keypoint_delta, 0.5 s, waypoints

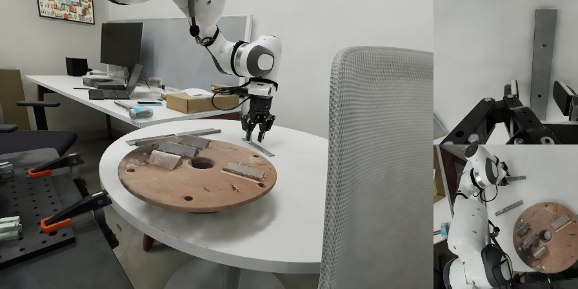R 162 270 833, -2 100 -1, 91 2 42, 41. Camera 298, 3 34 94, 100 -9 0

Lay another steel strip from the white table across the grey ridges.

R506515505508500503499498501
